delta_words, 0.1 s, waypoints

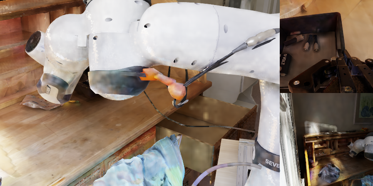R -139 478 1155, 46 64 62, 71 16 -68, 7. Camera 715, 0 40 91, 100 0 0

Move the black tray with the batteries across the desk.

R right 3 up 18 near 34 tipaway 2 cw 5 close 7
